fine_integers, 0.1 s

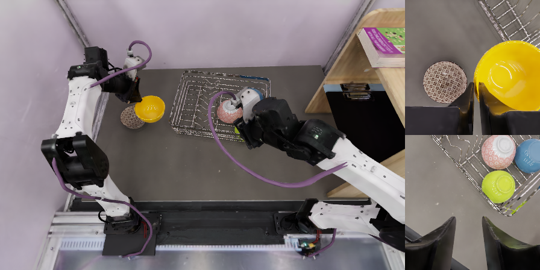R 234 -92 266, 65 40 -64, 62 -77 14, 36. L 416 282 218, 47 -48 -74, -69 -73 4, 4. Camera -110 20 854, 49 3 -87, 0 -100 -4
23411,-9221,26626,-25293,-9770,-12449,3583,41566,28230,21846,24964,-9729,9495,442

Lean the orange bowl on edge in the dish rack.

20933,-4676,28097,-23326,-13120,-13521,3502,38104,22460,23980,23813,-13150,9236,0
